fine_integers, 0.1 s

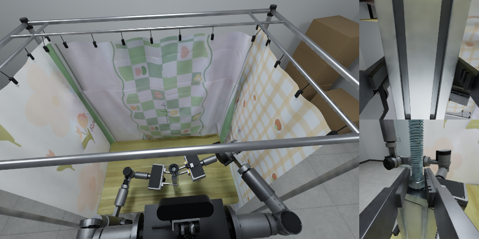R 304 40 330, -23 97 -11, 97 24 1, 18. L 305 25 224, -18 -98 -1, 98 -18 1, 61. Camera -45 10 1294, 62 -3 -79, -8 -100 -2
30432,4036,32992,-10985,-14043,-9907,1781,30463,2453,22444,13531,11202,-13317,6056

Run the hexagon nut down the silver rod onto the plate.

30825,3870,33003,-14647,-11722,-13029,1169,30505,2623,22183,10268,13313,-10223,1980
